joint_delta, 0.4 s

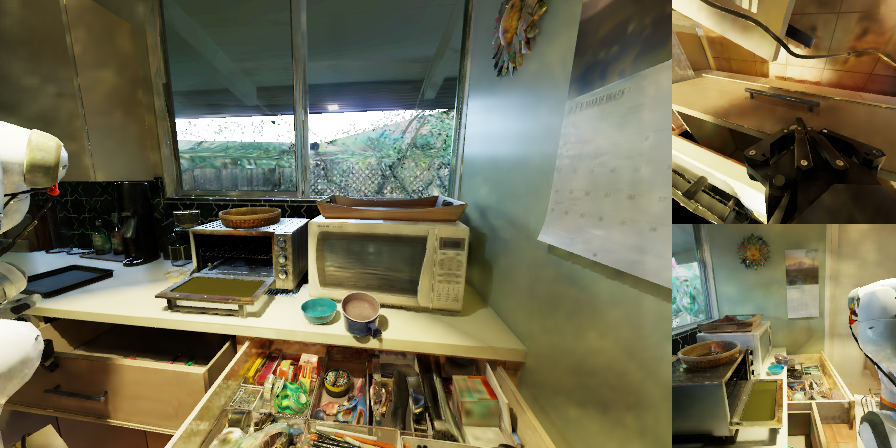R joints 39 20 36 -136 -53 131 92, 179 420 164, 37 -22 -90, -36 86 -35, 0. Camera 25 -580 689, 86 48 -19, 49 -87 0

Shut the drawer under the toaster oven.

R555598437640400395496501
